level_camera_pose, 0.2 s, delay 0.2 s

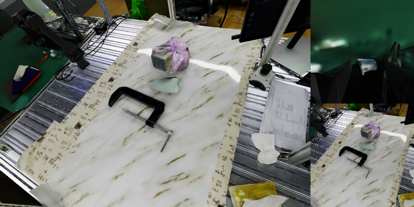R -1036 696 1096, -15 98 13, -76 -20 62, 52. Camera 686, -15 83 53, 98 18 0
R241674524485598513424480562052

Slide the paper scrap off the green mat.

R241676524485598513424480562051
